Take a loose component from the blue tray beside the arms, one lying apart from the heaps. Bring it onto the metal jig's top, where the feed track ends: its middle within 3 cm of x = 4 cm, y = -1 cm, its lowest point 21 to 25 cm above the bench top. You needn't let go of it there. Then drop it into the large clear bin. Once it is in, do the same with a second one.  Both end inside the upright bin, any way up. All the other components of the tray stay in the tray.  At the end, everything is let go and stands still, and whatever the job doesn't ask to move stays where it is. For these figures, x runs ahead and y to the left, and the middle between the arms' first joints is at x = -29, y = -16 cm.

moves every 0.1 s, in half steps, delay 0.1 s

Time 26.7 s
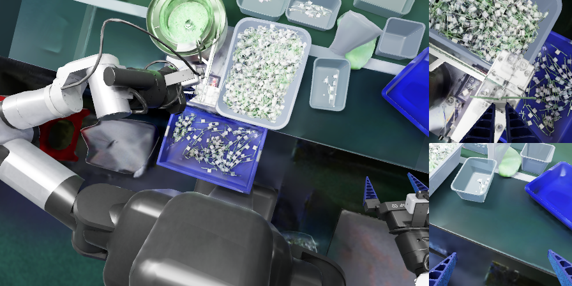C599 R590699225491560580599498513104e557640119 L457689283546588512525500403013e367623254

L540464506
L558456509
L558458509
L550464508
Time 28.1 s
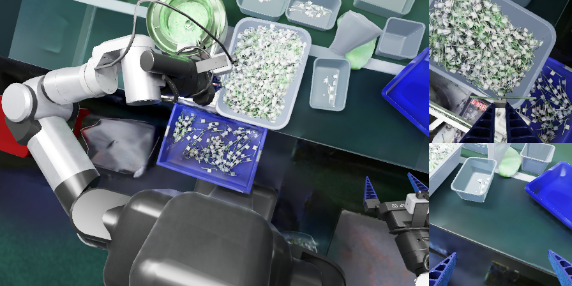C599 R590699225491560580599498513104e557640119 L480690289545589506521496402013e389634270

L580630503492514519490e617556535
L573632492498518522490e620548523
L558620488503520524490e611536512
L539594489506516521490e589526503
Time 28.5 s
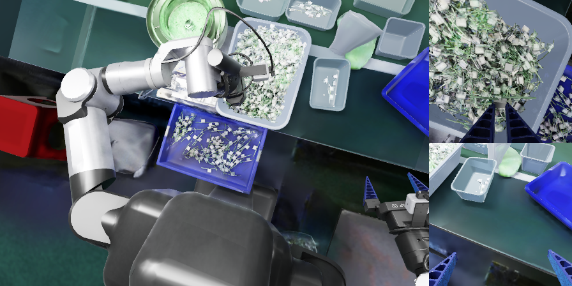C599 R590699225491560580599498513104e557640119 L495717287532595500509496401013e410644275

L521554494506510514490e554514499
L506520500502504507490e521504500
L501502502
hold
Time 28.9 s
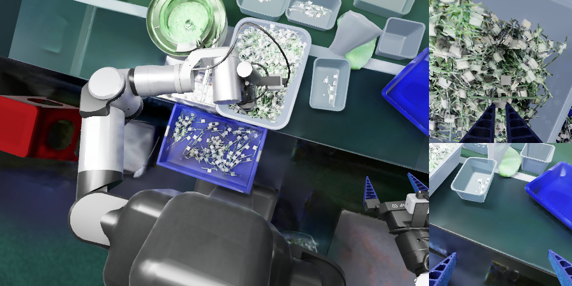C599 R590699225491560580599498513104e557640119 L498724287526597501506499400013e419646275

hold
hold
L500500500500500500516
L500500500500500500516
L501484498500500500540
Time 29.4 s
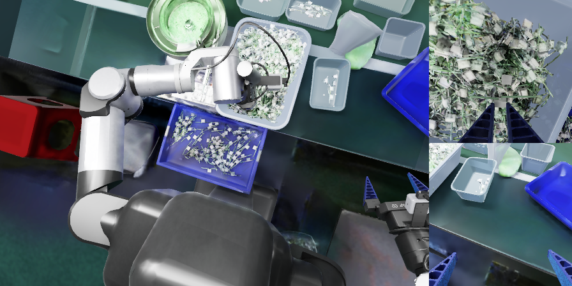C599 R590699225491560580599498513104e557640119 L498724287526597501506499400026e419646275

L500470494500500500540
L500442492501500498540
L497426491501500498540
L499432496502500499529
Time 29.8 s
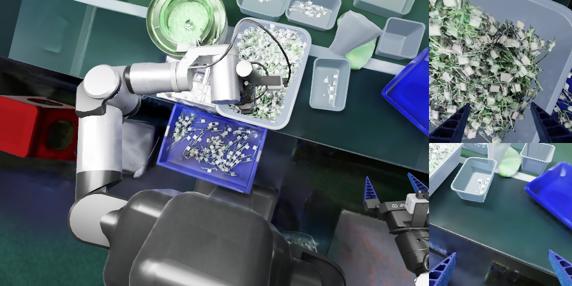C599 R590699225491560580599498513104e557640119 L497714285526597500506499400085e419642276

L501450496502502499514
L501474498
L500492500
hold
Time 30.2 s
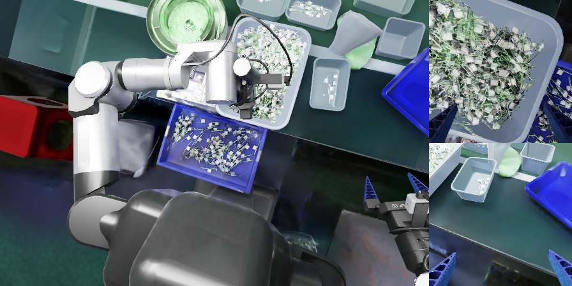C599 R590699225491560580599498513104e557640119 L498707284526597501504500400099e418638277

hold
hold
hold
hold
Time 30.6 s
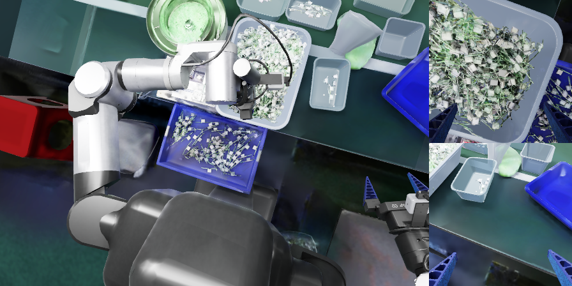C599 R590699225491560580599498513104e557640119 L498707284526597501505500400099e418638277

hold
hold
hold
hold
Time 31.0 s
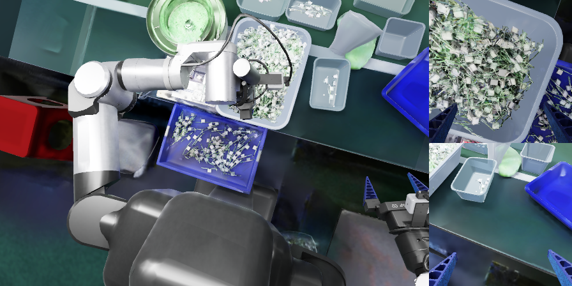C599 R590699225491560580599498513104e557640119 L497707284526597501505500400099e418638277

hold
hold
hold
hold
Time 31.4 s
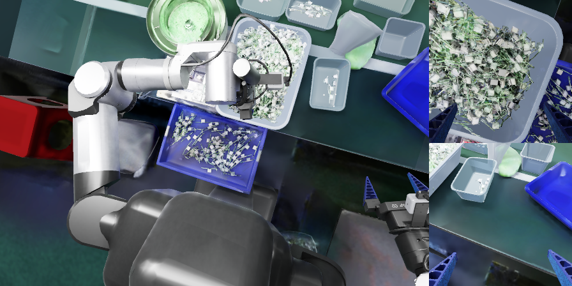C599 R590699225491560580599498513104e557640119 L497707284526597501505500400099e418638277

done
